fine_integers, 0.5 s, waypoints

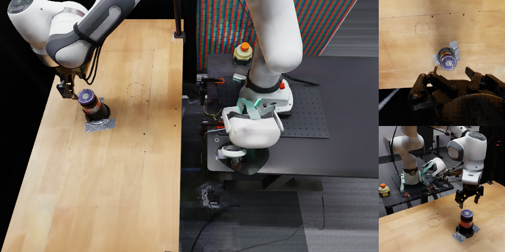R 669 111 186, 0 0 -100, 1 100 0, 88. Camera 237 600 904, 3 -45 -89, -100 -6 -1
66904,11064,18621,132,31392,22,8840

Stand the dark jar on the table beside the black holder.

66735,10911,9763,130,31399,35,8840
